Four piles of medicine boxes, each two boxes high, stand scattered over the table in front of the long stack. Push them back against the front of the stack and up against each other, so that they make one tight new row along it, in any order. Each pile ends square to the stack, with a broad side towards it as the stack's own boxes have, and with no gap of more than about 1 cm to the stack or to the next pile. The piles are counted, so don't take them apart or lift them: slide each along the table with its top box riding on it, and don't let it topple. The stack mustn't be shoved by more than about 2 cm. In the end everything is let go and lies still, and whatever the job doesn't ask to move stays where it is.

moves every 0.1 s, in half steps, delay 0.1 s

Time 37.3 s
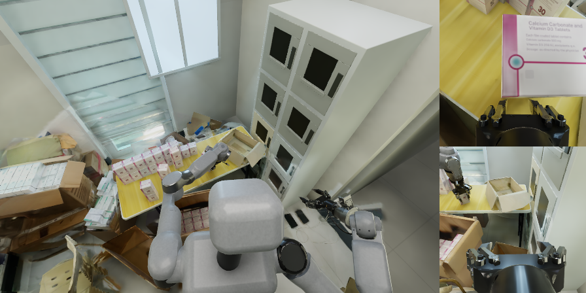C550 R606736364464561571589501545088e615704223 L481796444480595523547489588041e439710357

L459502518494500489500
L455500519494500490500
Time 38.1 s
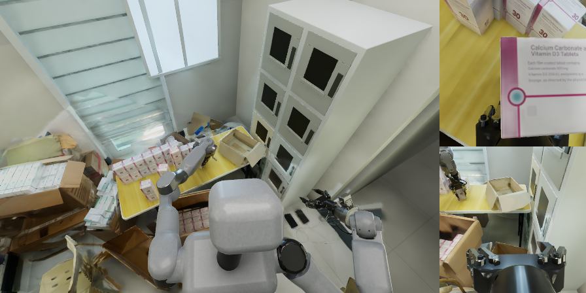C550 R606736364464561571589501545088e615704223 L466796451488597520552489585041e434711356

L457500517500524502500
L462498516500520502500
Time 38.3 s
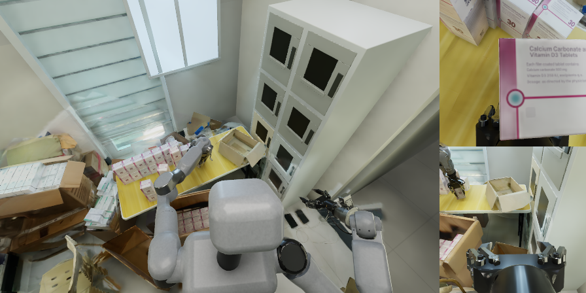C550 R606736364464561571589501545088e615704223 L463796453490597521560489580041e432710356

L466498515500514500500
L477500511500508500500e497506497
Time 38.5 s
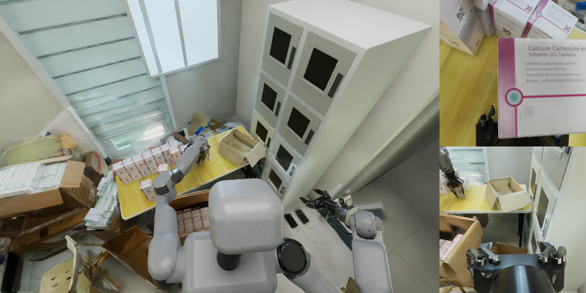C550 R606736364464561571589501545088e615704223 L460796454492597521565489575041e431709356

L485500505e498508498
L508500490504500509510
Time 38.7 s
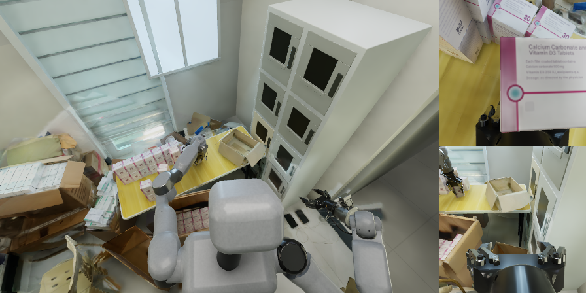C550 R606736364464561571589501545088e615704223 L457795455492597522567489574041e431710356

L521498480510500521510
L534496475517502534531
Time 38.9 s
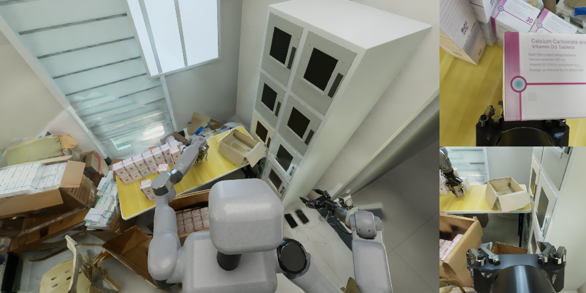C550 R606736364464561571589501545088e615704223 L457795455486596524566491575046e430710355

L532492474523500546526
L531496480518504539527
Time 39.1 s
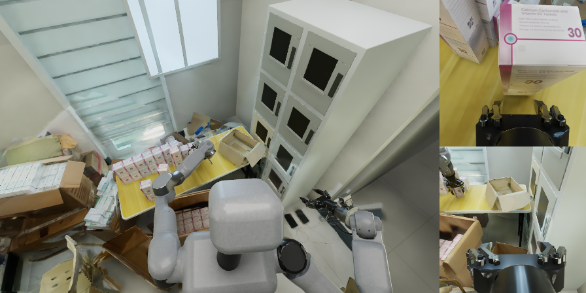C550 R606736364464561571589501545088e615704223 L459794453472591531566495575063e431711355

L526500485510506527514
L504502493505500513508
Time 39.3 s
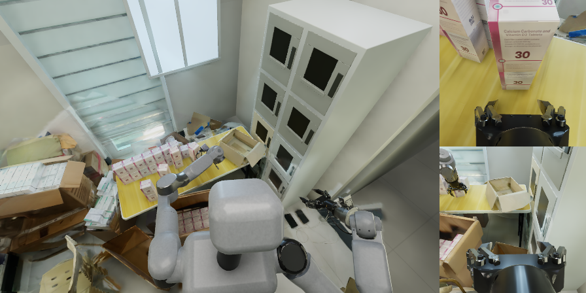C550 R606736364464561571589501545088e615704223 L462793451462585536567499574079e434712356

L505504495e503490505
Le497490503
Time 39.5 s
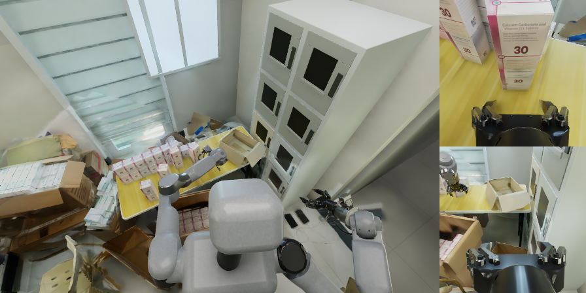C550 R606736364464561571589501545088e615704223 L463794450459583537567500574083e435712356

L498498502
hold
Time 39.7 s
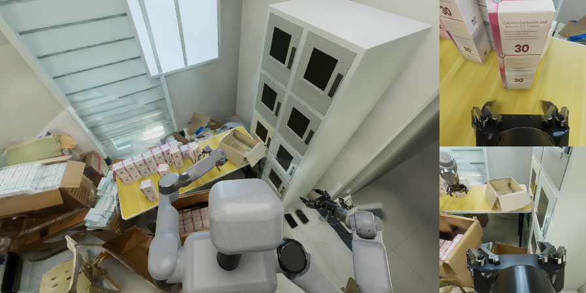C550 R606736364464561571589501545088e615704223 L463794450459583537567500574084e435711356

hold
hold
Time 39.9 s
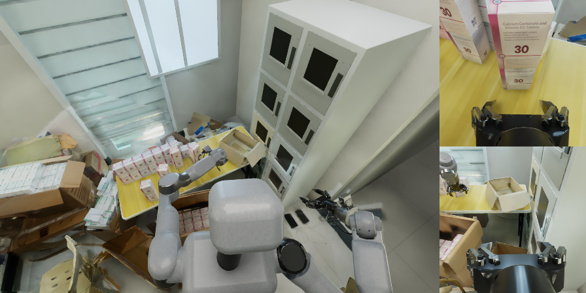C550 R606736364464561571589501545088e615704223 L463793450458583538567500574084e435711356

hold
L490506506502500502500
L481514512505500505500
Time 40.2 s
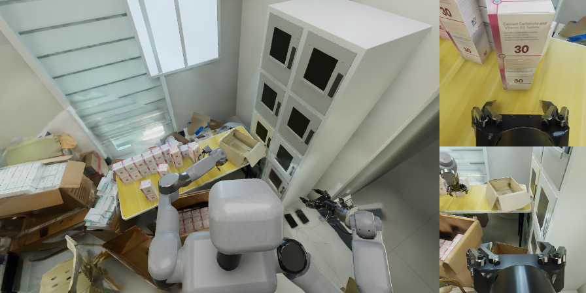C550 R606736364464561571589501545088e615704223 L462794451459583538567500574084e435711356

L459516528507498508500
L446518539505496507500
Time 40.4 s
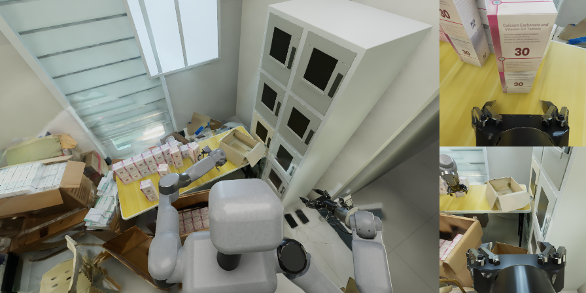C550 R606736364464561571589501545088e615704223 L460795453457581540567499574084e435712356

L446508541503496507495
L454504533
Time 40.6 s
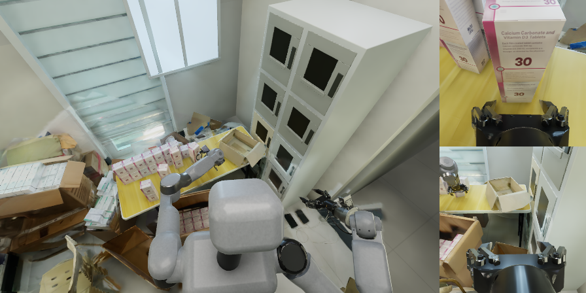C550 R606736364464561571589501545088e615704223 L455796457455580541567500574083e437712356

L468500517500502500482
L472498504500504500484
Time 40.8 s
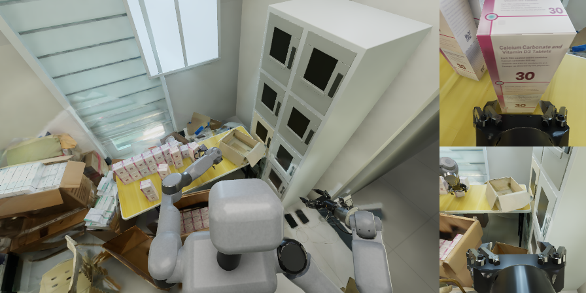C550 R606736364464561571589501545088e615704223 L452797459455579541567500574078e438712356

L474496488502510500489
L475498476502516500500
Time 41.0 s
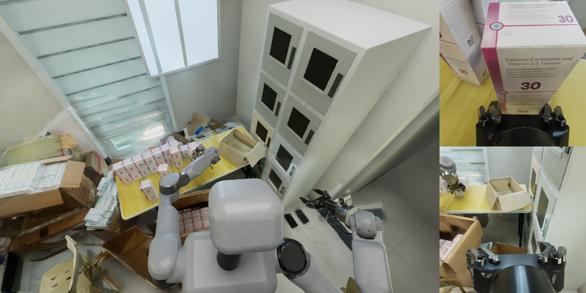C550 R606736364464561571589501545088e615704223 L449797459455579542568500573066e434712356

L470500469500520500500
L472502469498520500500
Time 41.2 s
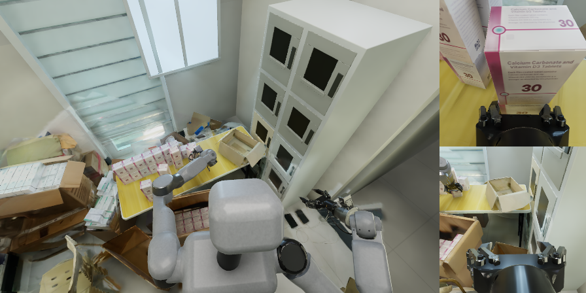C550 R606736364464561571589501545088e615704223 L446796457458579545573500569065e426711354

L477502474500516502500
L480502479500514502500
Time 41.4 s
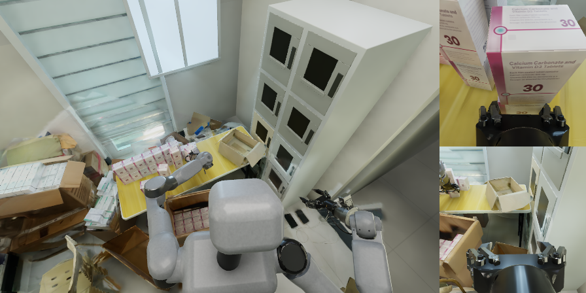C550 R606736364464561571589501545088e615704223 L443796454461579547577500564065e418710351

L506500473490508492500
L522498466481500486500
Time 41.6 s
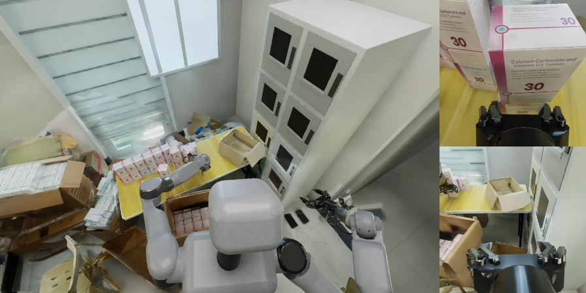C550 R606736364464561571589501545088e615704223 L442797452464580547580500561065e414710349

L534488466474498478500
L537486463471500475500
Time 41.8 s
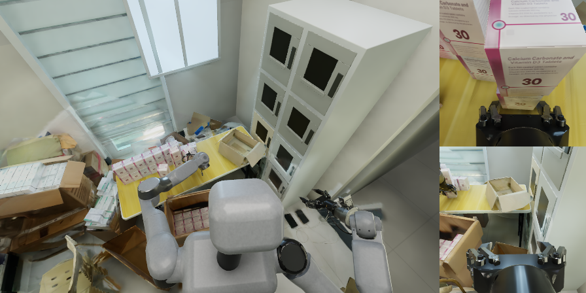C550 R606736364464561571589501545088e615704223 L445797447469586540580501560065e413709349

L517488479476498478500
L503496495481498484500e510484510
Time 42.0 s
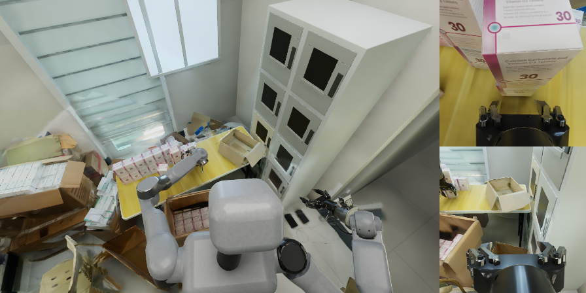C550 R606736364464561571589501545088e615704223 L448796444477592531580500560065e413708349

L492504508490498492476e514490511
L486504517498498500476
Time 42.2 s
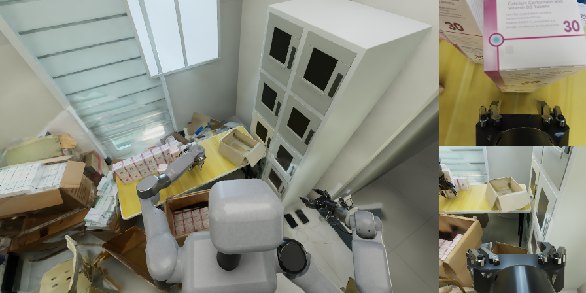C550 R606736364464561571589501545088e615704223 L448796443482595525580499560061e414707350

L484504517498500500483
L481502520495504497495
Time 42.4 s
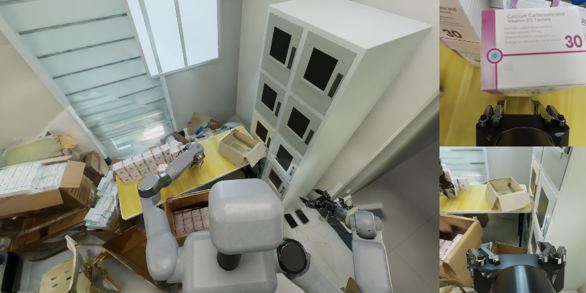C550 R606736364464561571589501545088e615704223 L447796445482595524580500560044e415706351

L476498525491508494500
L470496532491510494500
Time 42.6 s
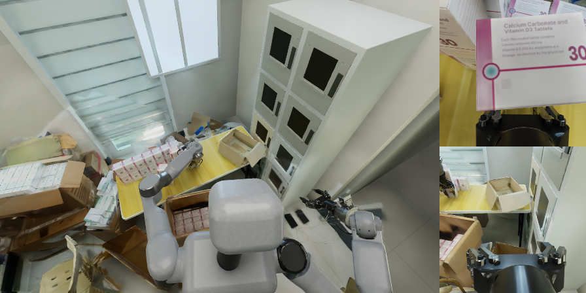C550 R606736364464561571589501545088e615704223 L446797446485596522582500557041e416706352

L468496536493510494500
L470496534495510497500
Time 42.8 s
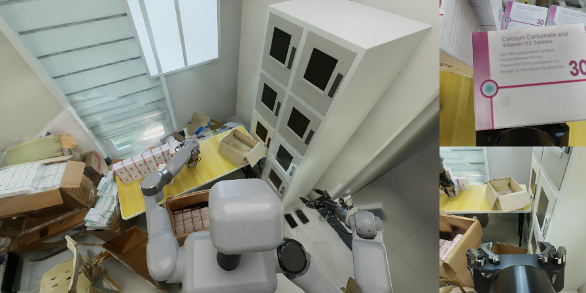C550 R606736364464561571589501545088e615704223 L444797449488597519585500553041e419705353

L470496532498510500500
L473496529502508502500
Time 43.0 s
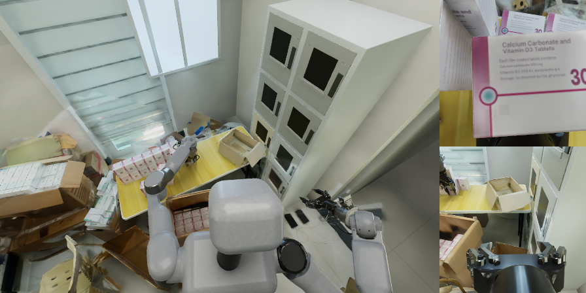C550 R606736364464561571589501545088e615704223 L442797453491598518587499549041e422704355

L480498518
L487498512502502502500
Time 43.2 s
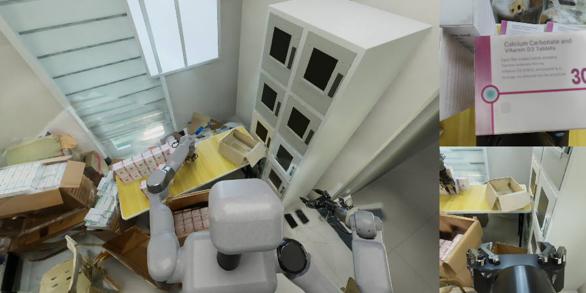C550 R606736364464561571589501545088e615704223 L439797455491598519588499547041e424704355

L492498507
L495498503
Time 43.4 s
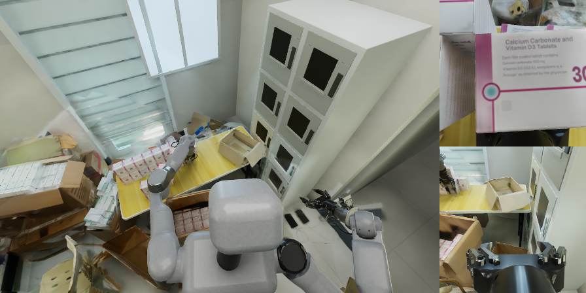C550 R606736364464561571589501545088e615704223 L439797456490598519589500546041e425703356

hold
hold
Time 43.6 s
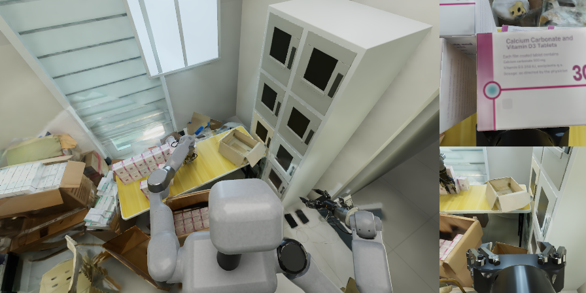C550 R606736364464561571589501545088e615704223 L438797456490598519589500546041e425703356

L501494488
L502490474500502500500
L501484439494514501500
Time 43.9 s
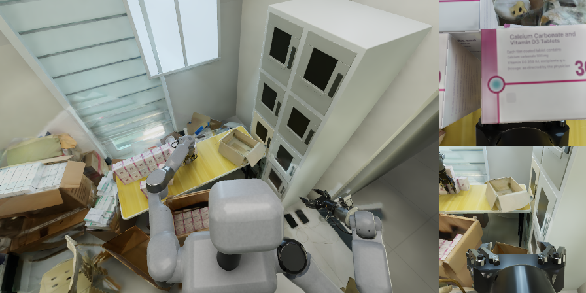C550 R606736364464561571589501545088e615704223 L438796454490598519589500546041e422703355

L502480408489522502500
L500478387487532503500
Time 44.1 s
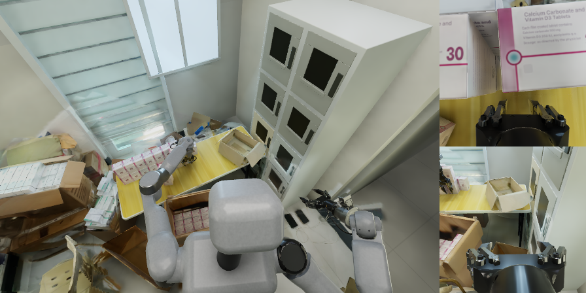C550 R606736364464561571589501545088e615704223 L437795447490598517591502542041e414702351

L503478376487538503500
L502476369492540500500
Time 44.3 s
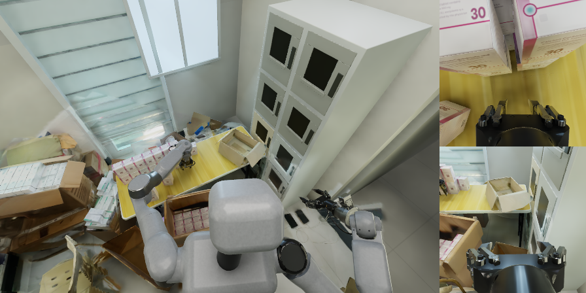C550 R606736364464561571589501545088e615704223 L437793435490599513595505531041e404699346

L498474369496538499500
L476466376503534497500
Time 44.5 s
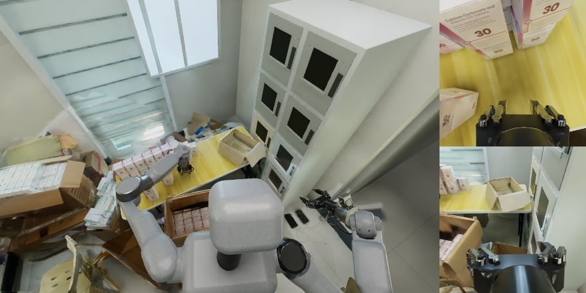C550 R606736364464561571589501545088e615704223 L436790422493599512598505518041e394693340

L460462385510530494500
L415462422513518495500
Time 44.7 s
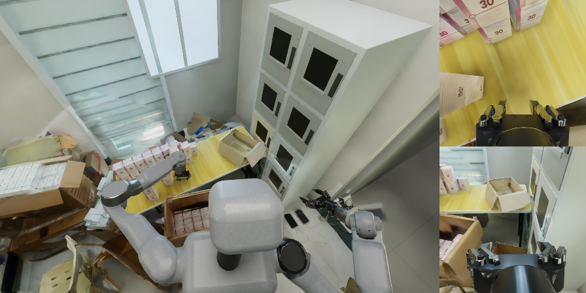C550 R606736364464561571589501545088e615704223 L434787411496599515600503507041e385685331

L393468456513510495500
L383474491510502500500
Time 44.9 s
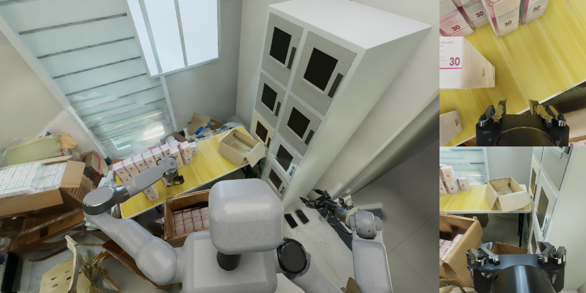C550 R606736364464561571589501545088e615704223 L425784404500598520600499501041e378677320

L394482505508498502500
L424488512505498503500
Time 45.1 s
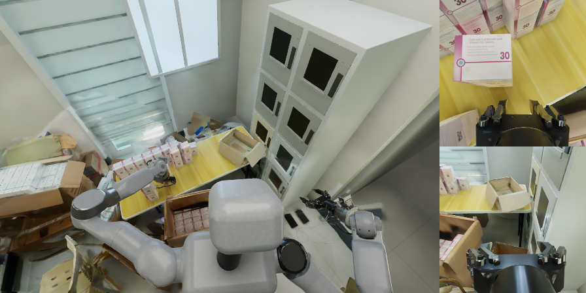C550 R606736364464561571589501545088e615704223 L415781403501597524600499500041e375670314

L447494509
L478496505
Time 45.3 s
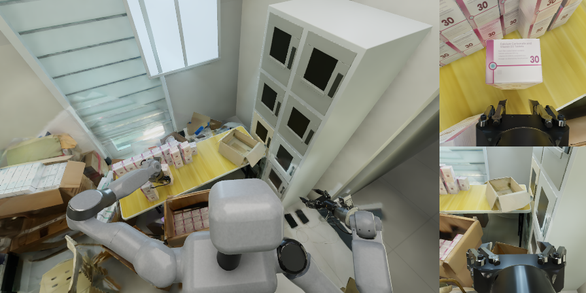C550 R606736364464561571589501545088e615704223 L408781404500597525600499501041e375666312

L489498504
hold
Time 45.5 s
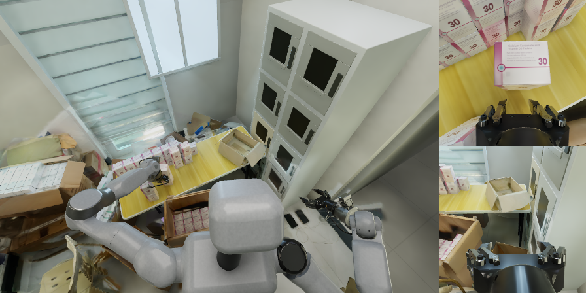C550 R606736364464561571589501545088e615704223 L406780405500597525600500501041e375665312

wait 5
L500512502
L501524504
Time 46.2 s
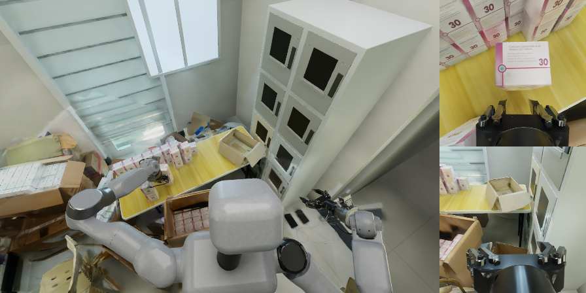C550 R606736364464561571589501545088e615704223 L406780405500597525600500501041e376665313

L503552505496498499500
L502570509492498500500e536500561
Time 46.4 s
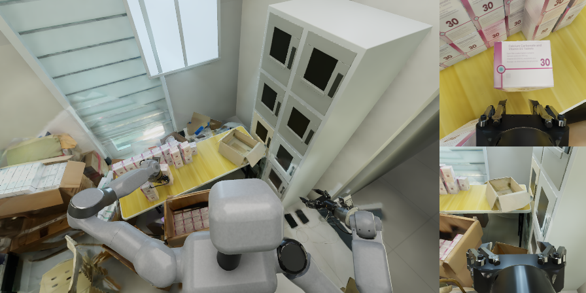C550 R606736364464561571589501545088e615704223 L406784406500597525600500501041e377666315

L501570515492500500500e542496569
L494560517493500503500
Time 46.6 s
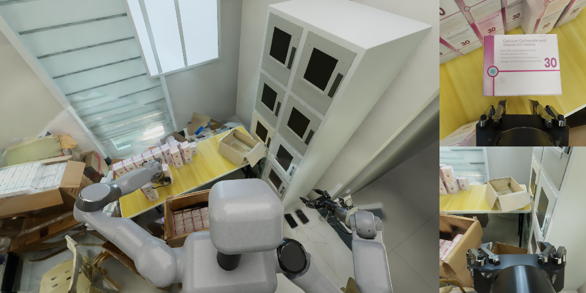C550 R606736364464561571589501545088e615704223 L407790407501597523600499501041e380667321

L491538521496504501500
L495518523498510500500
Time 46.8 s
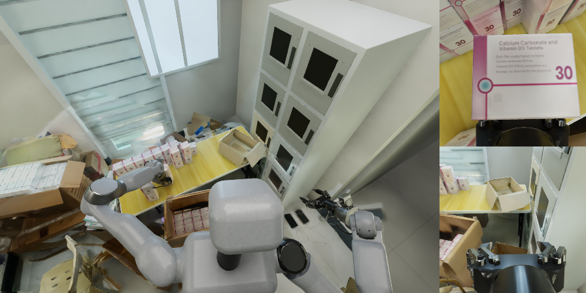C550 R606736364464561571589501545088e615704223 L407795409500598521600500500041e383667326

L494504536e535486538
L499502541e544482544
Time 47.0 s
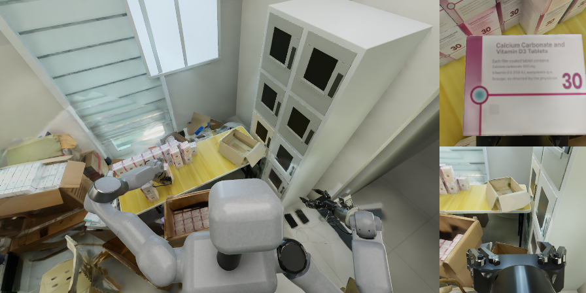C550 R606736364464561571589501545088e615704223 L407797412501598520600499497041e385668329

L498498545502484502500
L498498545500470502500
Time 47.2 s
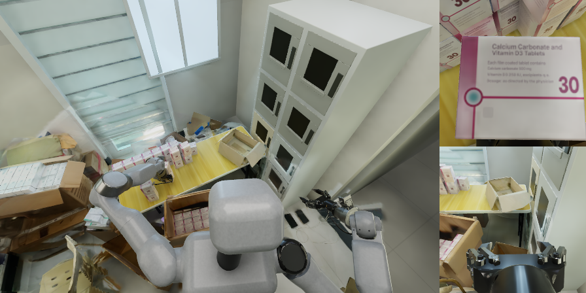C550 R606736364464561571589501545088e615704223 L407797416501598520600499499041e390666333

L505502542500468500500
L504500546502468500500e534510534
